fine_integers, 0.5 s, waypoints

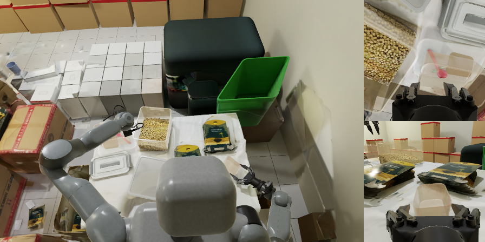R 383 -342 35, 71 64 -30, 67 -74 0, 88. L 614 329 200, 35 22 -91, -40 91 7, 51. Camera -81 -16 1346, 54 -1 -84, -5 -100 -2
38269,-34164,3455,-20939,-8026,-15260,8816,61418,32886,20019,-5393,26833,2089,5132

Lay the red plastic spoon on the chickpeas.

33887,-38332,8495,-20967,-8064,-15295,8884,63724,39007,15799,-5456,26805,2227,5164
